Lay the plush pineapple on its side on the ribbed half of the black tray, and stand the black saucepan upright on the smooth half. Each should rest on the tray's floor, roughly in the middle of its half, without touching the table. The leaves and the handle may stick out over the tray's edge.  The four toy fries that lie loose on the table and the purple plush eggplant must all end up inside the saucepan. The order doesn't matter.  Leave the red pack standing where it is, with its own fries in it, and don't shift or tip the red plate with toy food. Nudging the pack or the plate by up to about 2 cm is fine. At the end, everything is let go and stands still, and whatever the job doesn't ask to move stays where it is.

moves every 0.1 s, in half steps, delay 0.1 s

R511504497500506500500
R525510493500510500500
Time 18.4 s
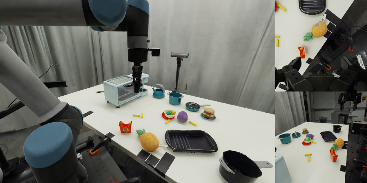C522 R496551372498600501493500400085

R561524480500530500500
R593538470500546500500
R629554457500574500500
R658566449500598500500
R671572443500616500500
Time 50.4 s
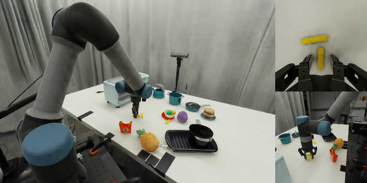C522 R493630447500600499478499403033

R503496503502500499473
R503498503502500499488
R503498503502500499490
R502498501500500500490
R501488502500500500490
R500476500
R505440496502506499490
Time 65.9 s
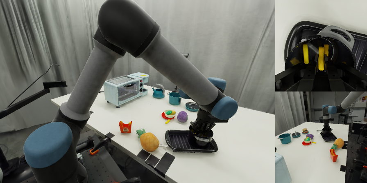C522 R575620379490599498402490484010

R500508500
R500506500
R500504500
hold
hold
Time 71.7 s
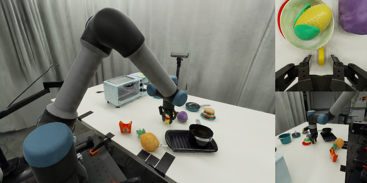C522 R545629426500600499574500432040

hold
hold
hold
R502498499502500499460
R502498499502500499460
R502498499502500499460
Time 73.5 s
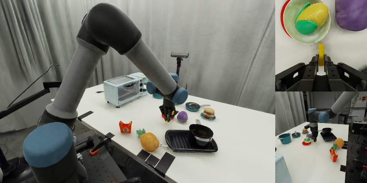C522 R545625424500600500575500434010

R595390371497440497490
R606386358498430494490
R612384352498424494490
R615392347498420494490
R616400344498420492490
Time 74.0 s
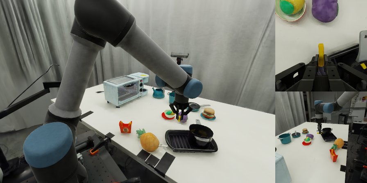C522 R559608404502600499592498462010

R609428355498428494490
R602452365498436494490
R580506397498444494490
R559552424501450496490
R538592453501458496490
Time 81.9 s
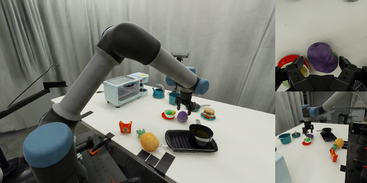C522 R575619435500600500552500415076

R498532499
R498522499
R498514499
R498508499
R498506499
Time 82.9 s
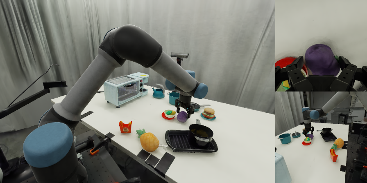C522 R574624435500600500553500415076

hold
hold
R500498500500500500460
R500498500500500500460
R500498500500500500460
hold
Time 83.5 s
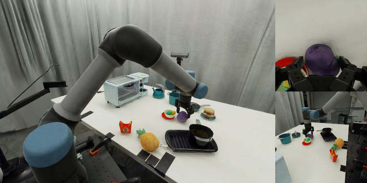C522 R574624435500600500553500415076

R500498500500500500460
R500498500500500500460
R500498500500500500460
R500486500500500500460
R502472499
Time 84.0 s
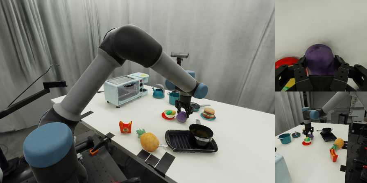C522 R574624435500600500553500415057

R502440487
R505410474
R509390433
R513380396
R514388358
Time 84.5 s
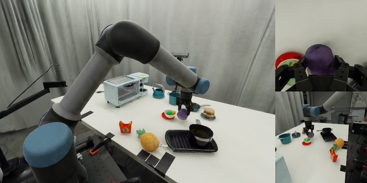C522 R574615432500600499553500415057

R515398333
R514414316
R513426306
R512438309
R512448315
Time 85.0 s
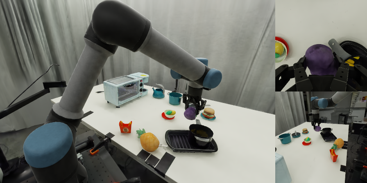C522 R576601408500600500553500415056

R510462338
R510474357
R506500396
R505522425
R503550455
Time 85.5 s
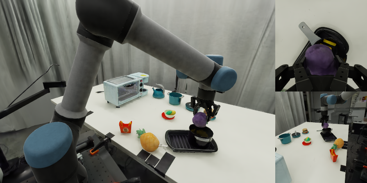C522 R578596385500600500553500415056

R503570474
R502574485
R502574491
R500562494
R501552496
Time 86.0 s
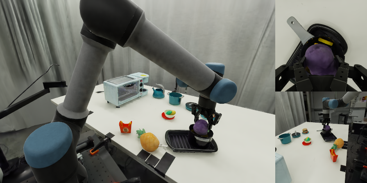C522 R578605381500600500553500415056

R501536498
R501524498
R501516498
R501510498
R501506498
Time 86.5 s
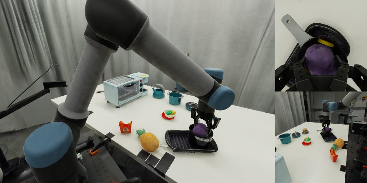C522 R578610381500600500553500415056

R501504498
hold
hold
hold
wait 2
R498498501500500500514
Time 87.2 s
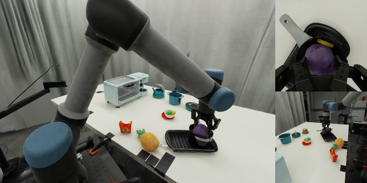C522 R578611381500600500553500415056

R498498501500500500510
R498498501500500500510
R500498500500500500510
R500496500500500500509
R500496500
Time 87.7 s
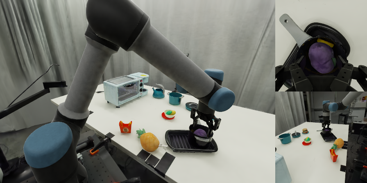C522 R578611381500600500553500415066

R500486500
R501478502
R482470501502490499500
R463464503502482499500
R420462505502456499500
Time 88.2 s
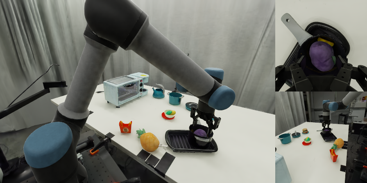C522 R577609380500600500553500415066

R381464506500434500500
R350470509500408500500
R332476511500390500500
R326480510500378500500
R324484511500372500500
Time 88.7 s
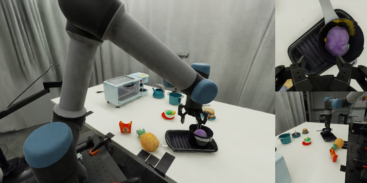C522 R560604381499600500580501439066

R324488511500368500500
R324490511499366498500
R321492510499370498500
R319494510501372498500
R331498509500390500500
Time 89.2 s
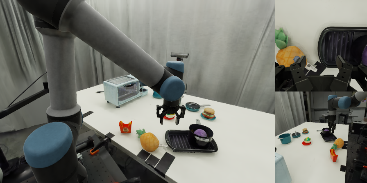C522 R533602383499600500600501503066

R346502508500406500500
R375506506500430500500
R397508506500450500500
R428512505500468500500
R449514503500482500500
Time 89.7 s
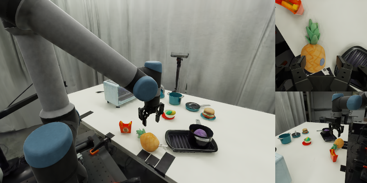C522 R512602384499600500589501546066

R470512503500490500500
R484508501
R492504502
R496502501
hold
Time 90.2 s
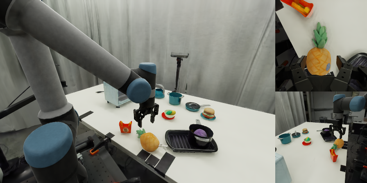C522 R507604384499600500586501551066

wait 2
R495512510
R491522517
R482548530
R475568543
R478588538
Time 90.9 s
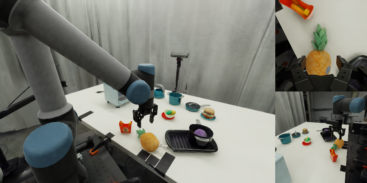C522 R506605386500600500585500552066

R482600530500502500500
R487598519
R492594509
R495576504
R496560501
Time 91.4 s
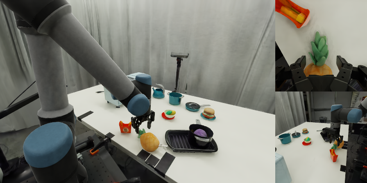C522 R503619391500600500586500552066

R498542501
R498526501
R498516501
R499508498
R499506498
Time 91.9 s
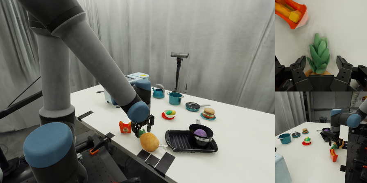C522 R503625391500600500586500552066

R499504498
hold
hold
hold
hold
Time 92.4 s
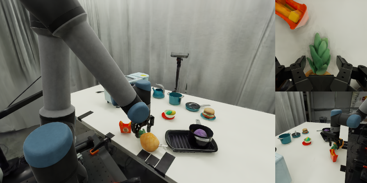C522 R503626391500600500586500551066

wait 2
R500498500500500500460
R500498500500500500460
R500498500500500500460
hold
R501498502500500500460
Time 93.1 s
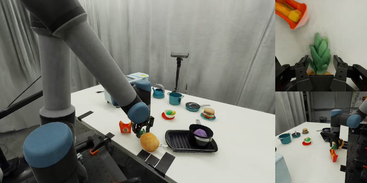C522 R503626390499600500586501551045

R501498502500500500462
R501498502500500500469
R502498501499500498469
R502498501501500498469
R502486501
R502476501
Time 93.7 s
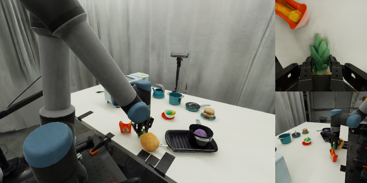C522 R503626391500600500586500551031

R513460502502502499490
R526446505502506501490
R564428510506514505490
R596414515508522506490
R627404520511532507490
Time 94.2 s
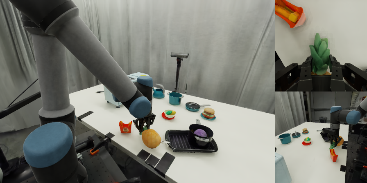C522 R506619391500600501587500549031

R649400522513538509490
R662400525515544508490
R668404525517548507490
R666420524517546507490
R659434523516542506490
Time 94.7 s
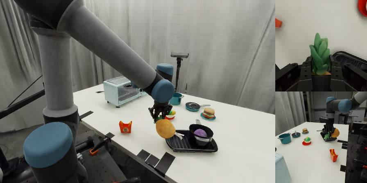C522 R528604395497600509595500531030

R637470520514536506490
R613500516512530505490
R578548510511526503490
R550586506509524503490
R530606502507518502490
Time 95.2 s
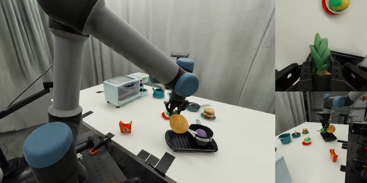C522 R546599398497599516599501515030

R518614499504512501490
R510604497502506501490
R508592498
R503572497
R501558498
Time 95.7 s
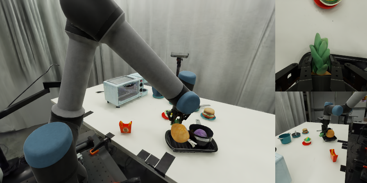C522 R551614399498598519600500507030

R499542498
R499528496
R499520496
R497514497
R497510497
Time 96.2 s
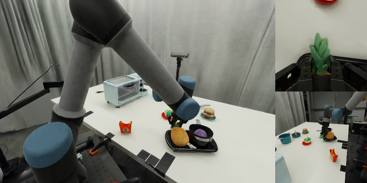C522 R551619399498598519600500507030

R497510497
R497508497
R498506499
R498504499
hold
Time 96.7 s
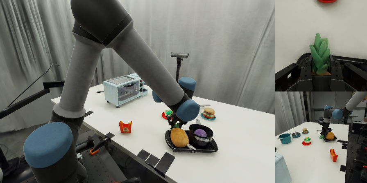C522 R551620398498598519600501507030

hold
hold
R500498500500500500528
R500498500500500500528
R500496500500500500528
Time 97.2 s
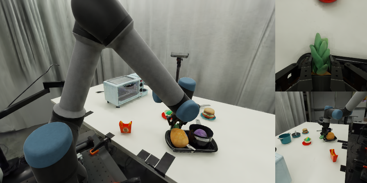C522 R551621398498598519600501507030

R502496499500500500528
R502496499500500500524
R502494499500500500508
R504484499
R503472497
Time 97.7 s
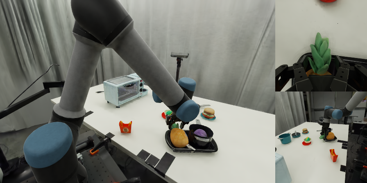C522 R550621398497598519600502507058

R504444493
R504420486498500499500
R511392474489500497500
R516368462478500496500
R520362454472500496500
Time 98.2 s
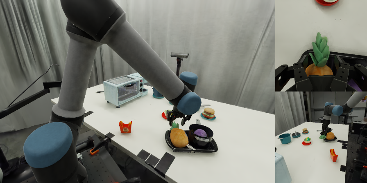C522 R551612397497598518600501507058

R522362449467500495500
R520382454472500496500
R518400461476500497500
R512426471484500496500
R509444481491500498500
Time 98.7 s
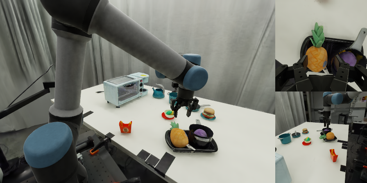C522 R554594390499600503600501507058

R507464488
R505478494
R503488497
R504492499
R502496499
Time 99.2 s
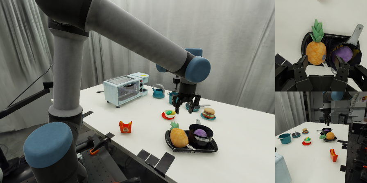C522 R555589388499600501600501507058

R502496499
hold
hold
hold
hold
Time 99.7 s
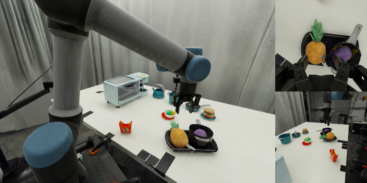C522 R555588388500600500600500507058

hold
hold
hold
hold
hold
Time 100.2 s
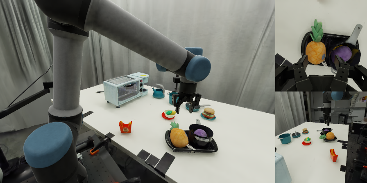C522 R555588388500600500600500507058

hold
hold
hold
hold
hold
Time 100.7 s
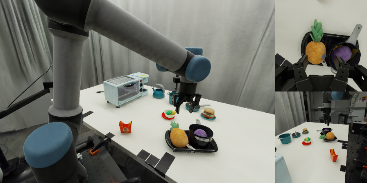C522 R555588388500600500600500507058

done
